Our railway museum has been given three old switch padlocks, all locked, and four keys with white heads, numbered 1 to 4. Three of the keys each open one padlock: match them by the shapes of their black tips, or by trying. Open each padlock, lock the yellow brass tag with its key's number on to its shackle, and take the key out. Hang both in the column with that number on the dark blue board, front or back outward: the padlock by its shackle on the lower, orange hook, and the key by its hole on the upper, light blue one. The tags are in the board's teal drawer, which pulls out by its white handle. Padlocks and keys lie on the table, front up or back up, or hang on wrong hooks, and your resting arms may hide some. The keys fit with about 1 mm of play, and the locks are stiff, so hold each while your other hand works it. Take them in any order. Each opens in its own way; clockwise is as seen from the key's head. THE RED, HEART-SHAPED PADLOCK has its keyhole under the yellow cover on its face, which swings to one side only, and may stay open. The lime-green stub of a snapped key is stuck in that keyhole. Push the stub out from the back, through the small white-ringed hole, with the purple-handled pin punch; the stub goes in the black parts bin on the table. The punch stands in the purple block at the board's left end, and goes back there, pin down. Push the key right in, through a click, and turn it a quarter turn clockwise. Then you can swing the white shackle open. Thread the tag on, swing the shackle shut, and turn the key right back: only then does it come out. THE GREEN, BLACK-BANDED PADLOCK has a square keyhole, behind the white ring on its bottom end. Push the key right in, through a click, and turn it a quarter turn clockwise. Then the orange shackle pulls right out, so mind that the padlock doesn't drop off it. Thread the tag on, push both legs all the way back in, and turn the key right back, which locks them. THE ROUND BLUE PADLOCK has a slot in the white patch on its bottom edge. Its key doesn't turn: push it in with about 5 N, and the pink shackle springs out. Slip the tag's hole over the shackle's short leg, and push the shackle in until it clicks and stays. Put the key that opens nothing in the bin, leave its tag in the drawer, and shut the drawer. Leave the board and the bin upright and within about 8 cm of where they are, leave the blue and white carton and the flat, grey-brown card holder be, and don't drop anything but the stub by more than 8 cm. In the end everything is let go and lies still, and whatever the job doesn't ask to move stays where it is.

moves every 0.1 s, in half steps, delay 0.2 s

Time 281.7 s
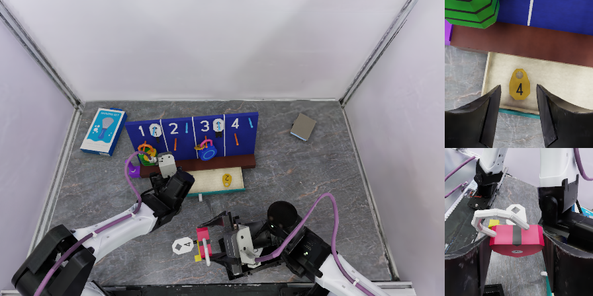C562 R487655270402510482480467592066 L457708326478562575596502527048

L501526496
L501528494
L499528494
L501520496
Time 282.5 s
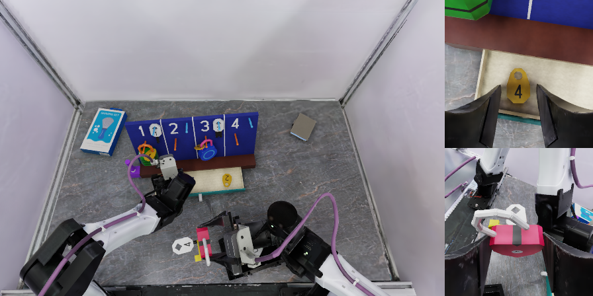C562 R487655270402510482480467592066 L457712327478562575596501527048

L499508494
L499508494
L501504498
L501504496
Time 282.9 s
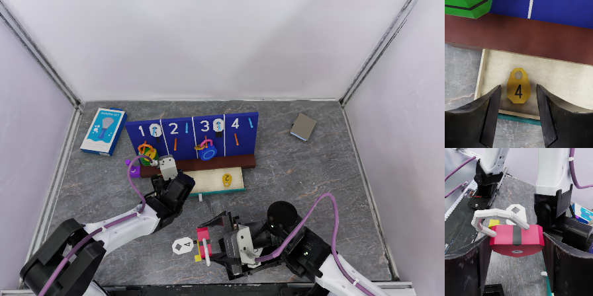C562 R487655270402510482480467592066 L457712327478562576596500527048

L501504496
L499504496
L499504496
L499504496
L499504496
L499504496
L501504496
L499504496
L499504496498502500460
L499504496498502500460
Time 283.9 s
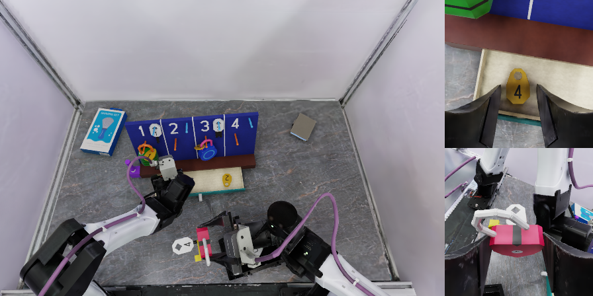C562 R487655270402510482480467592066 L457712327479561576596499528042

L499504496498502500464
L499504494498500500468
L499504494498500500468
L499504494498500500468
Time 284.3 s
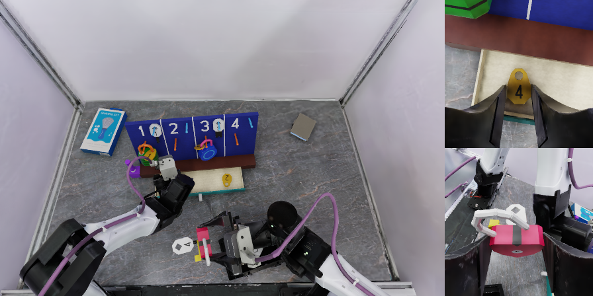C562 R487655270402510482480467592066 L457712327479561576596499527033

L499504496
L499504496
L497504495
L497502497
L497502497
L497502497
L497502497
L497502497
L497502497
L497502497
L497502497
L497482497
L498462499
L500442500
L504426509
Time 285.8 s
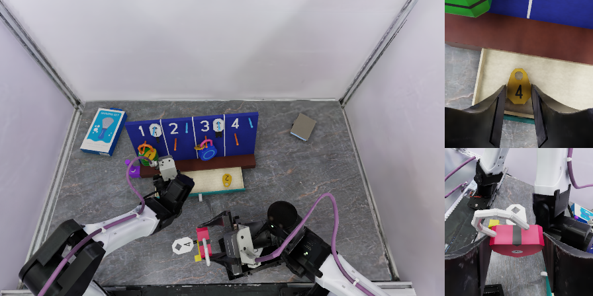C562 R487655270402510482480467592066 L456712324478564574596502527033

R508520492490498490490 L519418528514508499490
R514538482477496481490 L527418535519518502490
R539564489470500466490 L535406527528538508490
R561584498465508455490 L544386521537554510490
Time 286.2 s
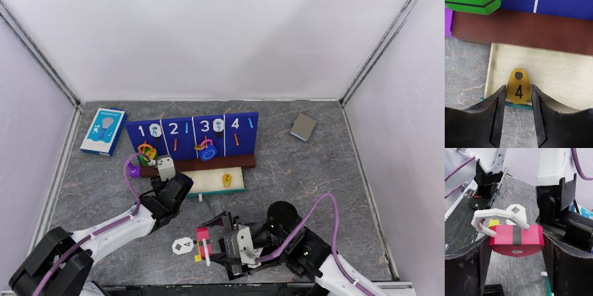C562 R488656269402511481479469593066 L455708323479566572597505524033

R570578519470514449490 L551368497545570510490
R570564529478516450490 L558354483553580506490
R556552528485508452490 L571354469559588505490
R546554528489502451490 L579358461561594504490
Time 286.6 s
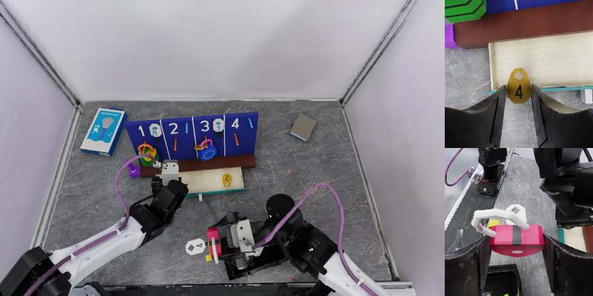C562 R496663273405528486481485597066 L458699314501560580599513489033

R534562523487498452490 L588364455561598504490
R531564518487494454490 L591368448562600502490
R525558511489490460490 L596370443566600499490
R521552510489488463490 L598374436567602497490
